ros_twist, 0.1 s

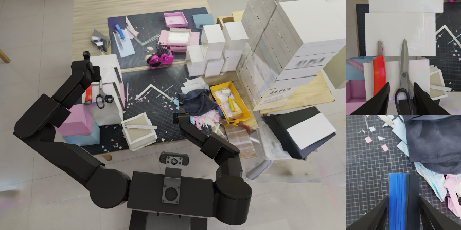R 502 -11 91, 48 8 -87, 16 -99 0, 44. L 509 436 411, 33 8 -94, 25 -97 1, 34. Camera -84 -2 1266, 45 3 -89, 10 -99 2

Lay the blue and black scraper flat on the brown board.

right_twist: {linear: {x: -0.026, y: -0.097, z: -0.004}, angular: {x: -0.05, y: -0.01, z: -0.04}}
right_gripper: {position: 0.040}
left_twist: {linear: {x: 0.000, y: 0.000, z: 0.000}, angular: {x: 0.00, y: 0.00, z: 0.00}}
left_gripper: {position: 0.035}
